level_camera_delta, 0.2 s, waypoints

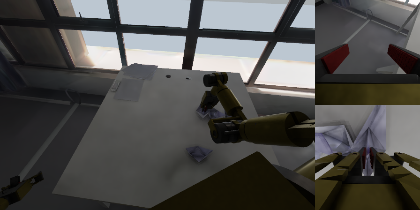R 336 786 726, 0 97 26, -99 -3 11, 9. L -624 778 264, -32 68 66, 91 1 42, 83. Base. Head -24 46. Camera 845, 0 71 70, 100 0 0

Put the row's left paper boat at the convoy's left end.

R500487501500500500501 L500500500 B500500500 E500500
